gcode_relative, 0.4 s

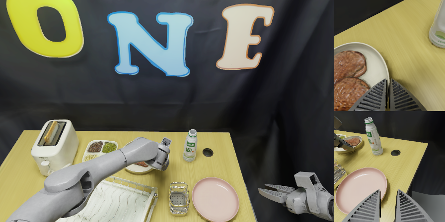R 447 -439 164, 60 44 -66, 49 -86 -13, 30. L 666 -16 32, 52 0 -85, -37 -90 -23, 5. Camera 0 -22 963, 75 -3 -66, -1 -100 3

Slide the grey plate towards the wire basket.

T1 G91 G1 X0.0 Y0.0 Z0.0 A0.0 B0.0 C0.0 S31.8
T2 G91 G1 X-24.5 Y-10.3 Z-0.6 A0.0 B-0.3 C4.1 S0.0
